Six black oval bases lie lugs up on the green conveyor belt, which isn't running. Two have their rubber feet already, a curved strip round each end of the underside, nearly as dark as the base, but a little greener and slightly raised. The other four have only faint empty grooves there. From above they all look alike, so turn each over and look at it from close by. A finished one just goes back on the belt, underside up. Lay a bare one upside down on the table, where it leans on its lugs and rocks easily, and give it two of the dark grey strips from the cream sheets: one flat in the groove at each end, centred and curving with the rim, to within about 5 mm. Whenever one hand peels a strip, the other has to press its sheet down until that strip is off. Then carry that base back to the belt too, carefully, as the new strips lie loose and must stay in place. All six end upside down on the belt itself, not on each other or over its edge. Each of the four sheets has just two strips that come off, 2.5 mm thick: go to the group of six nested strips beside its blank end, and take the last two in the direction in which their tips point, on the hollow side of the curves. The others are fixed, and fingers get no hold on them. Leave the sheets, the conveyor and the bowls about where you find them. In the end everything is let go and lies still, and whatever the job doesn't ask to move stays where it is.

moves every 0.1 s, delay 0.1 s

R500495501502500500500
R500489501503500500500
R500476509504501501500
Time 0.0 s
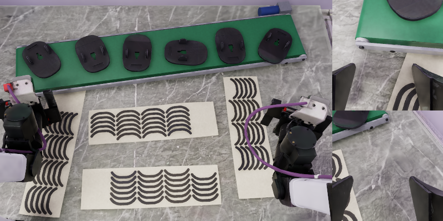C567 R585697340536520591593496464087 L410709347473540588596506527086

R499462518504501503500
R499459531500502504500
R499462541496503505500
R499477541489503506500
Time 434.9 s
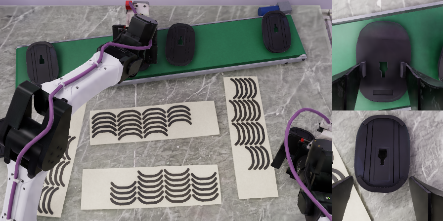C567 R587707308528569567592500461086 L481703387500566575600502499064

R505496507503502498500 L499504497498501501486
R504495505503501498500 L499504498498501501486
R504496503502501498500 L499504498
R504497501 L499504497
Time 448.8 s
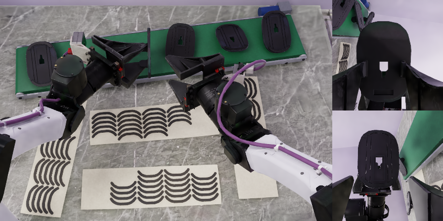C567 R504668352456519588512598485085 L487670363564513575502401515064

R495496494500504507500
R496499495500504506500
R496501496500503504500
R496502498499503503500
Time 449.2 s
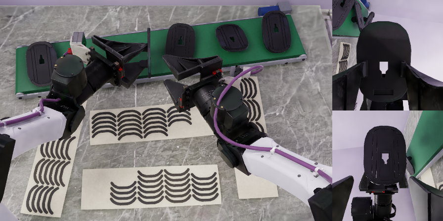C567 R502665350457515589505599486085 L487670363564513575502401515064

R498504499499503502500
R499505499499502502500
R500505500
R500504500
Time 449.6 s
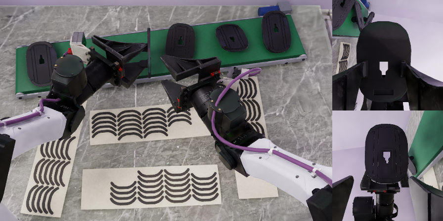C567 R501665350457514589503599486085 L487670363564513575502401515064

R500505500
R501505500
R501505499
R500504499
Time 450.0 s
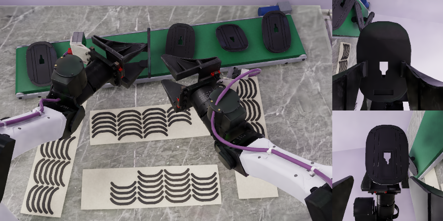C567 R501665350458514590502599486085 L487670363564513575502401515064

R500503499
hold
hold
hold
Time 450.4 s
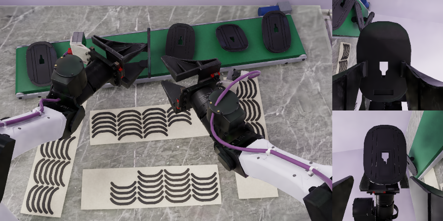C567 R501666350459514590502599485085 L487670363564513575502401515064

R496501498
R493502496500497500500
R485503493500494501500
R480504491501492502500
R477503491501491502500
R477501492502491503500
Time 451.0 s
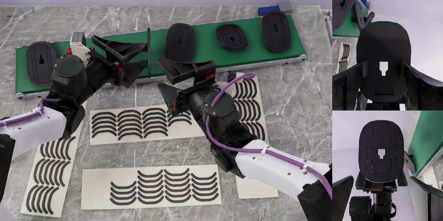C567 R498668349456514589502599485085 L487670363564513575502401515064

R484497498502494503500
R489494504502496503500
R492492509502499502500
R493490513503501502500
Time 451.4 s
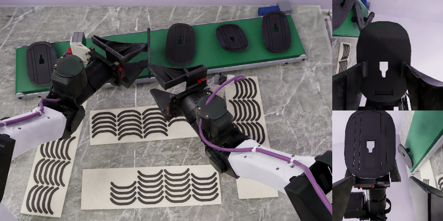C567 R494672348452515587503599484085 L487670363564513576502401515064

R494486512503501503500
R496485513503503503500
R498485514503504502500 L503500498
R498485516503505502500 L503500498
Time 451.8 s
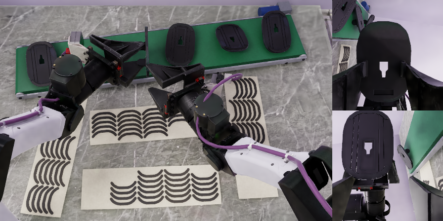C567 R493673349452515587502599484085 L486670364563513577502401515064

R498484518503505502500 L504500497
R499483520503506502500 L506500496
R501483518503506502500 L507500495499504499490
R502484518503506502500 L508500494499504499490
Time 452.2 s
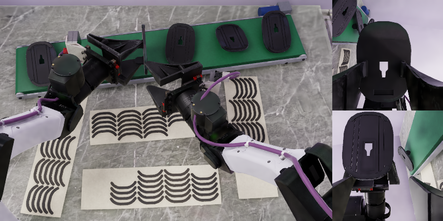C567 R492672351453515587502599484085 L484670365560512579501401515064

R503484517502506502500 L509501493499505500490
R503484517502506502500 L510501493499505500490
R503484516502506502500 L510501492500506500490
R503484516502506502500 L510501492500506500490
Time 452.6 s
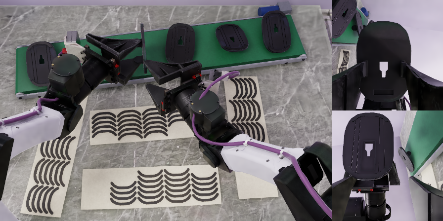C567 R491672351453515587502599485085 L484670365559512579501401515064

R503484516502506502500 L511501492500506500490
R503484515502505502500 L511501492499506500490
R503485515502505502500 L511502491499506500490
R503485515502505502500 L511502491499506500490
R503485514502505502500 L511502491499506500490
R505485513502505501500 L511502491499506501490
R507484511502506501500 L511502491499506501490
R513482507502507500500 L511502491499506501490
R517481503501508499500 L511502492499506501490
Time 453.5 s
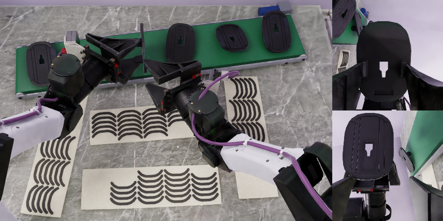C567 R491672351454515588502599485085 L484669366559512580500401515064

R519480502501508499500 L511502492499506501490
R520480500501508499500 L509502492499506501490
R518484499501507499500 L504502497
R516491497499505498500 L494502505
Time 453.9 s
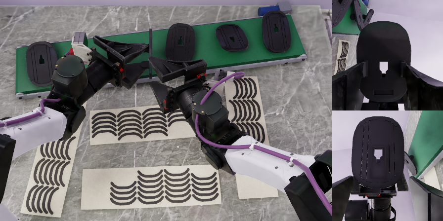C567 R495668351459514590502599486085 L489670361567512573502401515064

R515495496499504497500 L488500511500494501490
R514495497499504497500 L488499511501493500490
R513494496499503497500 L490498510501494500490
R513493496499503497500 L492497509501495500490
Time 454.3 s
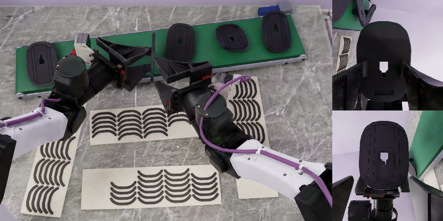C567 R498667350462515591502599485085 L489671361568514572503401516064

R510494497499502498500 L494497507501496499490
R508495498 L497497504501497499490
R506497499 L499497502
R505498500 L501497501
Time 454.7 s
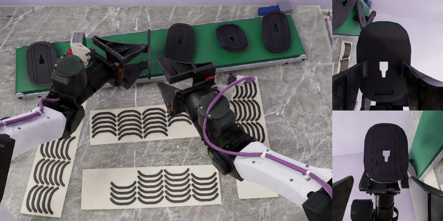C567 R499666349464515592503599484085 L487671362565514575503401516064

R505497500 L501497500
R505496500 L501497500
R505496500 L501497500
R503496500 L501498500
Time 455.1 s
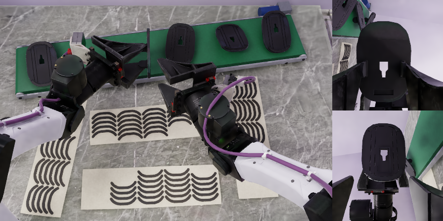C567 R499666349464516592503599484085 L487670363564513576502401515064

R502499500
hold
hold
hold
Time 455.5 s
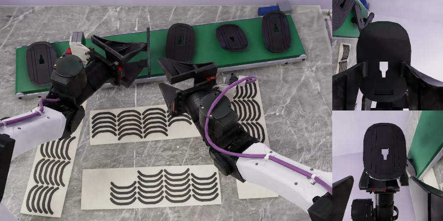C567 R500665348464516592503599484085 L487670363564512576502401515064

hold
R497501500501498500500
R494502500501496501500
R487504499502491503500
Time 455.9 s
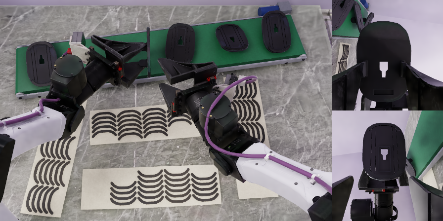C567 R500665348464516592504599484085 L487670363564512576501401515064

R480505498502487504500
R478508498502486505500
R477506498502486505500
R481501501503490504500
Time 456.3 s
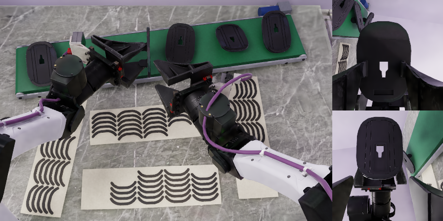C567 R497668348457516589504599484085 L487670363564512576501401515064

R486497504503494504500
R489494509503498504500
R491492514503501504500
R492490513504501504500
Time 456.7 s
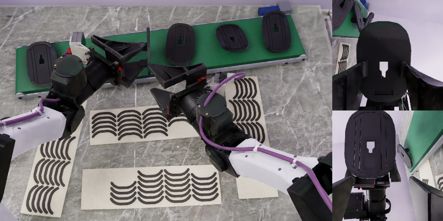C567 R494671348452516586504599483085 L487670363564512576501401515064

R493488515504502504500
R495487515503503504500 L501501499
R495487517503504504500 L502501499
R496487519503505504500 L503501497
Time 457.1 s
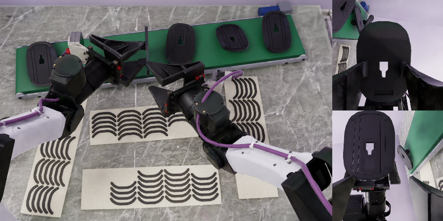C567 R493671350452516587503599484085 L486670364562512577501401515064

R497488519503506503500 L504501497
R498488518503506503500 L505502495500503501490
R499488517502506503500 L506502494500504501490
R499488517502506503500 L507503493500505501490
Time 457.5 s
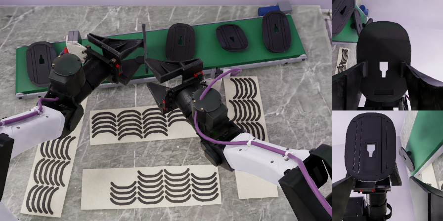C567 R492671351453515587503599485085 L485669365561512579500401515064

R499489517502506503500 L507503493500505501490
R500489516502506503500 L508503493500505501490
R500489516502506503500 L508504492500505501490
R501489516502506503500 L508504492499505501490
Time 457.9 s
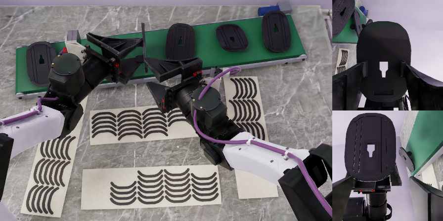C567 R492671352453515587503599484085 L484669365560512579500401515064

R501489515502506503500 L509504492499505501490
R501489515503506503500 L509504492499505501490
R501489515503506503500 L509504492499505501490
R501489515503506503500 L509504492499505501490
R501490514502506503500 L509504491499506501490
R502490513502506503500 L510504490499506501490
R502490513502505503500 L510505490499506501490
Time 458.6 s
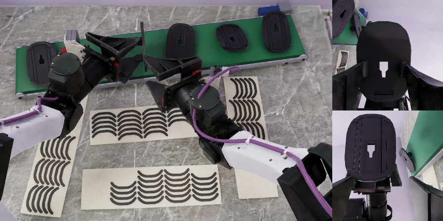C567 R491670353453515587503599485085 L484669366559512580500401514064

R502490512502505503500 L510505490499506501490
R502490512502505503500 L510505489499507501490
R505490511502505503500 L510505489499507501490
R507489509502505503500 L511505489499507501490
R513488505502505502500 L510505489499507501490
R518486502502504502500 L510505489499507501490
R520486501502504501500 L510505489499507501490
R523487499502504501500 L509505491499506501490
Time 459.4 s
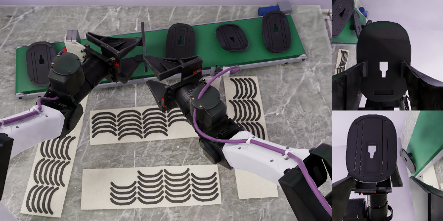C567 R493669353455514588503599485085 L485669365562511578500401514064

R517492494 L501505498
R510499489 L492505506499495501490
R508501489498497499500 L489505508499494501490
R508501490499497499500 L489505508499494501490
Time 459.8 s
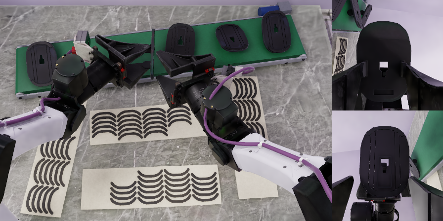C567 R499666353459512590501599487085 L489668361568511572501401514064

R508500489499496499500 L491505507499494501490
R505500488499496499500 L493505505499495501490
R501501488499495499500 L495505503499497501490
R499501490499495499500 L497503502
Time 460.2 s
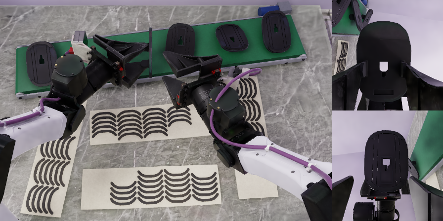C567 R502665353461513591501599487085 L488669362566512575501401515064

R498503491499495499500
R498504492499495499500
R497504492499495499500
R497503492499495499500
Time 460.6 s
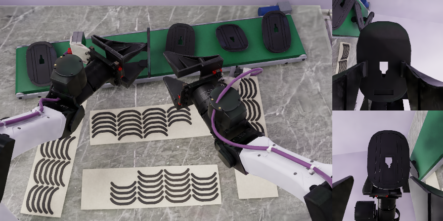C567 R502665352460513591502599487085 L487670363564513575502401515064

R497502493499496499500
R498500495
R499500497
hold
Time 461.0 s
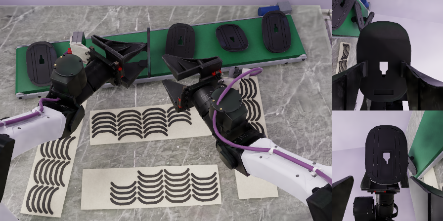C567 R502665350457514589503599486085 L487670363564513575502401515064

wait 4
R496501499500499501500
R492502498
R483504494500496502500
R476506492500494503500
R472507492500493504500
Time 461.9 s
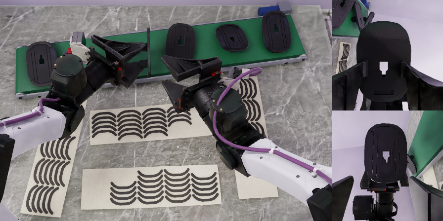C567 R501666350456514589503599486085 L487670363564513575502401515064

R472507494500493504500
R479502500501496505500
R484497505502499505500
R488493510503502505500
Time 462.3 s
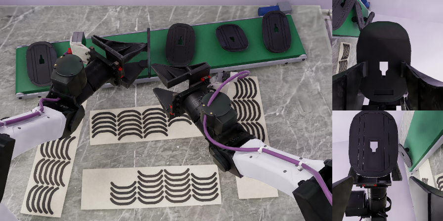C567 R496671348451516586505599484085 L487670363564513575502401515064

R489491514503503505500
R490488513503504505500
R492487514503504505500
R493487514503505505500
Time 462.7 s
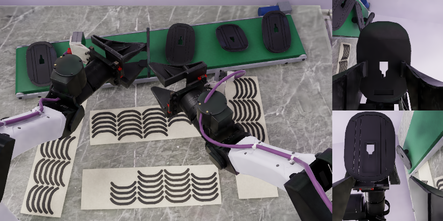C567 R494672349452516586504599484085 L487670363564513576502401515064

R493488515502505505500
R493489516502505505500
R495488517502506505500 L503499498
R496488517502507504500 L504499497
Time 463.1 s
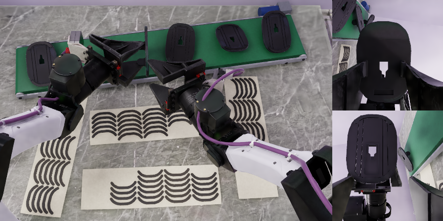C567 R493671351453515587504599485085 L485670364563513577502401515064

R497488516502507504500 L505500496
R497488516502507504500 L506500495
R497489515502506504500 L506501494500503500490
R498489514502506504500 L506501493500503500490
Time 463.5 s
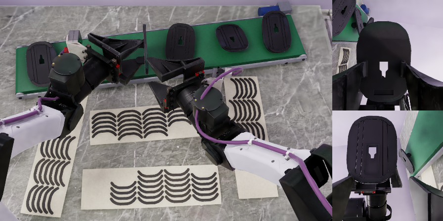C567 R493671352454515588503599485085 L485669365561512578501401515064

R498489513502506504500 L506501493499503500490
R498489513502506504500 L507501493500504500490
R498489513502506504500 L507501493499504500490
R498489513502506504500 L507501493499504500490
R498489513502505504500 L506501493500504500490
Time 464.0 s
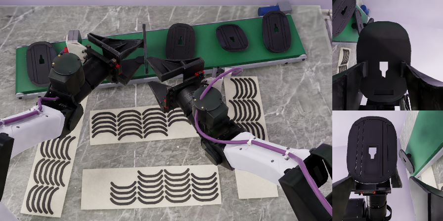C567 R493671352454515588503599485085 L485670365561513578501401515064

R498489513501505504500 L507501493500504500490
R498488510501504504500 L507501493499504500490
R498488506501503503500 L506501493499504500490
R498487501501501503500 L507501493500504500490
R499485497501500502500 L507501493500504500490
R499485494501499502500 L507500493500504500490
R498484492501498502500 L506500494500503500490
R497488490501497501500 L501500498
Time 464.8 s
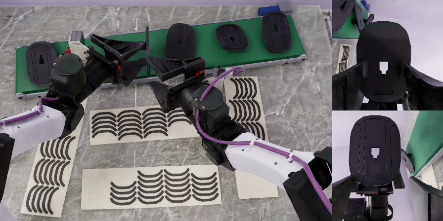C567 R493669352454515588503599485085 L488670363565513575502401515064

R495495489499496500500 L490501507500495500490
R494499488499495499500 L485501511500492500490
R492499490499495500500 L486501510500493500490
R491499491500495500500 L488501508500494500490
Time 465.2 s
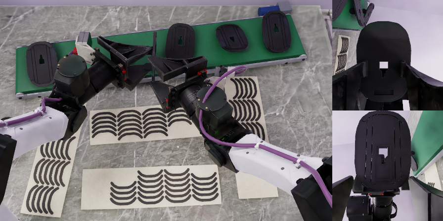C567 R494667350453514587503599485085 L490670361568512572502401515064

R492499493500496500500 L492501506500495500490
R493499494500497500500 L496500503500497500490
R493499495
R494498495
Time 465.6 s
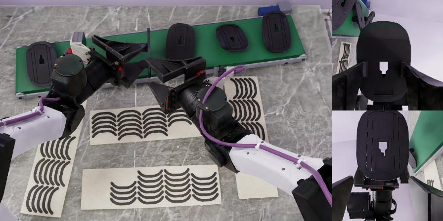C567 R493667349451515586504599485085 L487670363565513575502401515064

R494498496
R495498496
R497497498
R498497499
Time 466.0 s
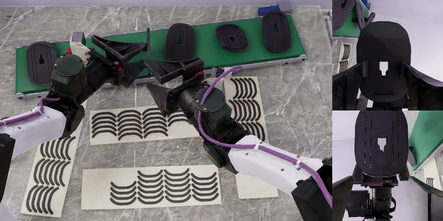C567 R492667348450515585504599485085 L487670363564513576502401515064

R499497501 L501498499
R500497501
R500497501
R500497501
R500497501
R500497501
R500497501
R500497501
R500498501
R500498501
R500498501
R500498501
R500498501
R500498501
R500498501
R500498501
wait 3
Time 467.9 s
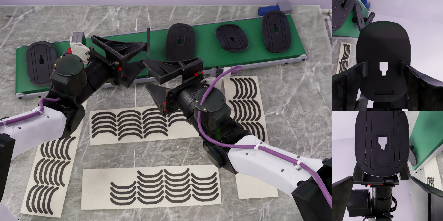C567 R491667348450515585504599485085 L487670363564513576502401515064

hold
R500501501
R500501502500501500500
R500503505500503500500
R500504508500504500500
R500507510500505500500
R501510513499506500500
R501513514499507499500
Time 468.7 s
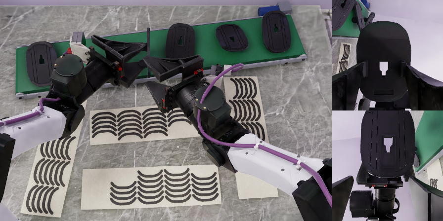C567 R491665349451513586503599486085 L487670363564513576502401515064

R501514514498507499500
R501512511498506499500
R501510511498505500500
R501511512498506500500
